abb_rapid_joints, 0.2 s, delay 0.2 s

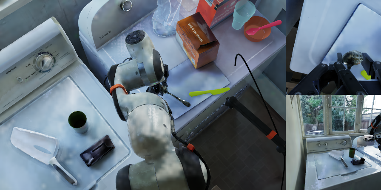R joints -13 38 -23 -91 -2 114 129, 510 -388 69, -32 -11 -94, 32 -95 0, 35. Camera 216 -5 1295, 25 -24 -94, -68 -73 0
MoveAbsJ [-13.0,38.1,-23.0,-90.8,-1.7,114.0,128.7], vmax, fine, tool0;
g_MoveTo 35.2;

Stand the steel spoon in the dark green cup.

MoveAbsJ [-12.2,36.5,-23.6,-90.8,-3.7,111.3,128.2], vmax, fine, tool0;
g_MoveTo 0.4;
